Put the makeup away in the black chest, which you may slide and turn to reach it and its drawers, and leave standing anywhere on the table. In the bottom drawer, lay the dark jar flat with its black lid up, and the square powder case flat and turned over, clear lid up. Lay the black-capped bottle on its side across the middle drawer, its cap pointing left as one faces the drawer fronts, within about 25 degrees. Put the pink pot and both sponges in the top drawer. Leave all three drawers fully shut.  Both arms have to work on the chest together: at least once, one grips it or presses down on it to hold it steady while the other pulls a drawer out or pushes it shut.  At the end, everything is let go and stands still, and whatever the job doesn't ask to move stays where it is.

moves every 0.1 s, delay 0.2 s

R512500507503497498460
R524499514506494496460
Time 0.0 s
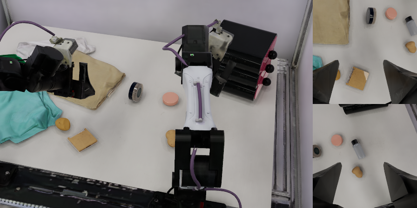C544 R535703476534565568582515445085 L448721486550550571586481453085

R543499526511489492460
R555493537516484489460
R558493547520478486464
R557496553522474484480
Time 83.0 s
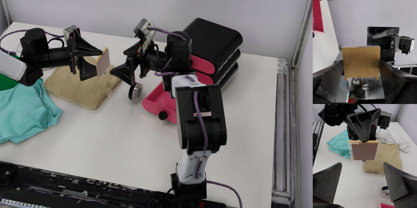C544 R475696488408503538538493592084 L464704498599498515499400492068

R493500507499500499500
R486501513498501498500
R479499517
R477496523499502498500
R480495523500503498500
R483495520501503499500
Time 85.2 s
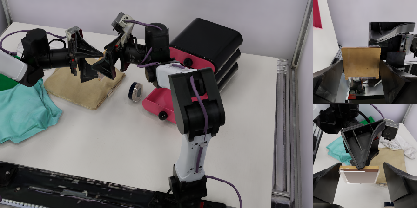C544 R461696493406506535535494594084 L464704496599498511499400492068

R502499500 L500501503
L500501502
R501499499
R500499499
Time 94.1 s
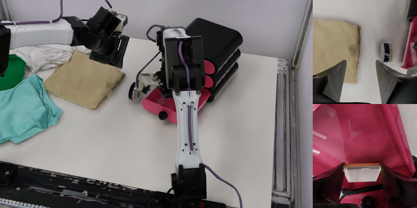C544 R520754514501600499459501591068 L468731527527571565591504458056

R504513498499500500510
R504512499
R502505494
R500497490
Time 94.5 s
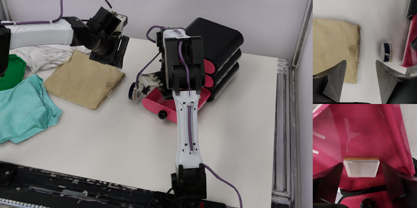C544 R520755515501600501459500591079 L468731527527571565591504458056

R496483483497501500500
R493471478497501500500
R487454471
R482436468
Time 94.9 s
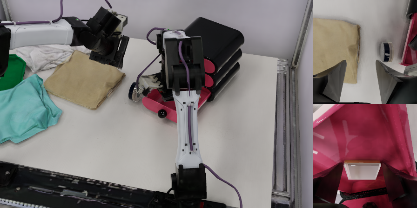C544 R520757514501600500458500591079 L468731527527571565591504458056

R480423461503501507506
R479419454505501514506
R484424444506502525505 L515504492
R485429439506503533500 L530509484
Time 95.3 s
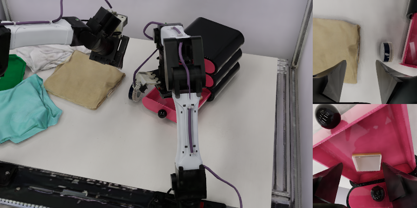C544 R517746507500600500458501591082 L468731527527571565591504458056

R488440445505502534500 L544517477500500500500
R485448454505500531500 L556522473
R480465470503497523500 L540524484
R479479479501496516500 L520525497502496499500
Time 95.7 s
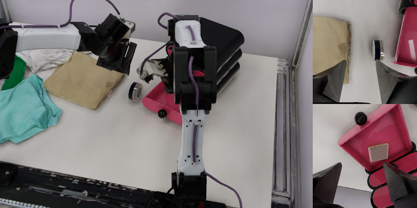C544 R518727492477597507465485593084 L476736521529573562589503455056

R482486487500496510500 L503513507503495499500
R485488490500497507500 L496504514504494499500
R488487491501498505500 L496500512503495500500
R489487492501499505500 L495500511503496500500
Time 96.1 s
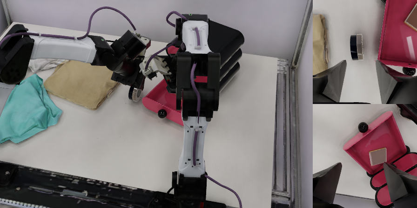C544 R516723488465593508466480592084 L485743515530573561588502453056

R491488493501499504500 L494501510502496501500
R493489495502499503500 L494501509502496501500
R496492497 L494501508502496502500
R499496500 L496501506501497501500
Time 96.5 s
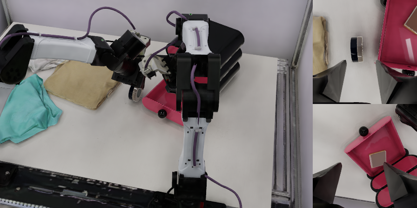C544 R515722486461592507467479592084 L485743516530572562589502454056

L498501503
R501501502
R501501502
R501501502 L501498499
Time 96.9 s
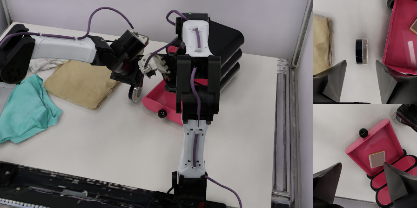C544 R514720485460591508467477592084 L484744518528572564590504457056

R501501502
R501501502
R501501502
R501501502
R501501502
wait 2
L503506503
L505512507
L506523509
L508530510
L507527508
L506522505
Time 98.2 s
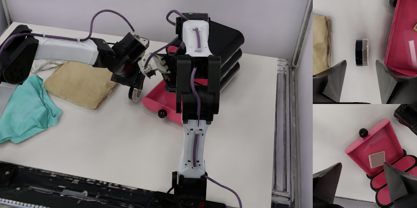C544 R514720485460591508466477591084 L484748519526573564591504458056

L504514502
L501510501
L500509500
L499510499
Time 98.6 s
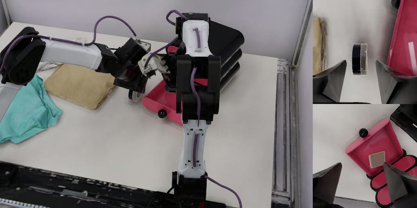C544 R514720485460591508466477591084 L486752520527571565591503458056

L498510499500501501460
L497510499499501502460
L497509499499501502466
L497508498499501502487
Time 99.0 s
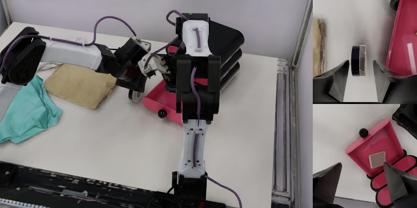C544 R514720485460591508466478592084 L486752521528571565591502458036

L498508498499501502486
L497508498499501502486
L496507498
L496508497
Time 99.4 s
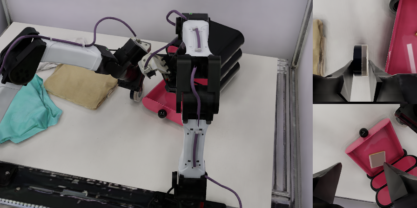C544 R514720485460592508466478592084 L487753521529570566591502458026

L496496497498500503490
L496485497498500503490
L495466498500502504490
L494447499502503505490
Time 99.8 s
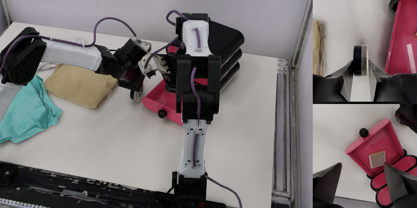C544 R514720485460592508466478592084 L487753521529570566591502458026

L497432503513510504490
L502418507525517501490
L500420505533522500490
L498422503537524499490
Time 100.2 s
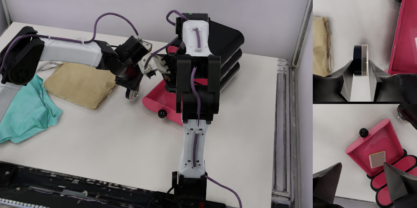C544 R514720485460592508466478592084 L483750520525573563587511453026

L500427502539525498490
L503432501539525498490
L503434500540525498490
L503433500540525497490
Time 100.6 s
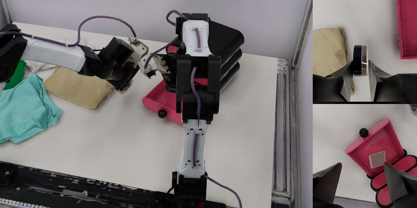C544 R514720485460592508466478592084 L476744518535561571571531437026

L505431498540526496490
L508430496540527495490
L512431494539528494490
L513434492539529494490
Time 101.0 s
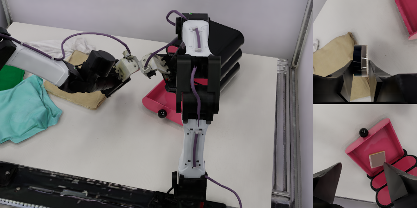C544 R514720485460592508466478592084 L470743516548547574549555433026

L515437489539529495490
L514439488539529495490
L514440489539529494490
L514441489539529494490
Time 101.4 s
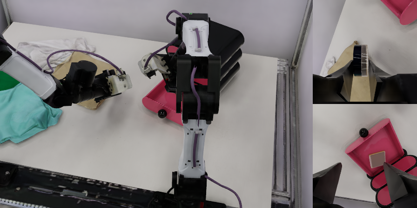C544 R514720485460592508466478592084 L468741512565534568525575439026

L515444487539530494490
L517449484539530496490
R484498507 L517457482538530497490
R468497514500498500500 L516465480537530499490
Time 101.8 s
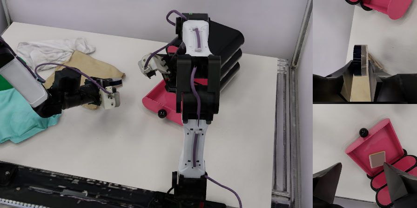C544 R514720485460592508466478592084 L467739510580523556505590456026

R448495523500497500500 L514469479536531500490
R437496528500498500500 L512470479536531501490
R434496530499500500500 L512470479536531500490
R434496531499501500500 L511474479535530500490
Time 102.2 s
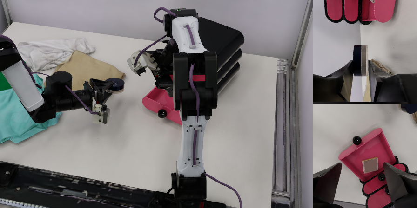C544 R504719489460592505460478589084 L468740506591518538489597481026

R442495528 L509476484529525499490
R448496525499503500500 L507477489524519499490
R470497513498504499500 L507474492517513496490
R487498505498505499500 L508474493512509495490
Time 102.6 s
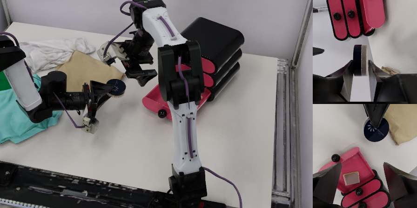C544 R482718499460591504455477586084 L468741503596518520480598507026

R501500497497505499500 L508476494508507494490
R504499496498504499500 L508477496506505494490
R503499497499503499500 L507477497506504494490
R503499497499503499500 L507478498505504494490
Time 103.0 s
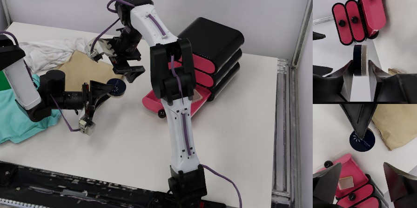C544 R475718502460592504455477587084 L468740502597518515480597516026

R503499497 L506478499505503494490
R502499497 L506479500504502495490
R501499498 L505480502504501495490
R501499498 L504483503504500496490
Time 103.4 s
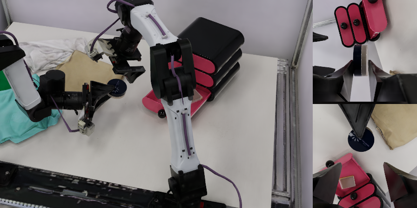C544 R476718502461592504457478588084 L469739501598517513481597518026

R501499498 L503486502503500497490
R501498498 L502492501
R500499498 L500498501
R500498499 L500501500
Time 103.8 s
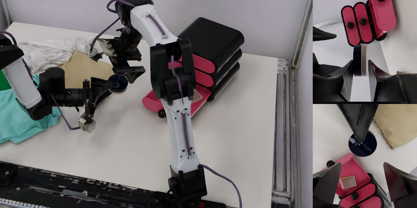C544 R476718502461592504458479588084 L470735501598512512485597521026

R500498499 L500503500
R500497499 L500503500
R500498500 L500503500
L500503500
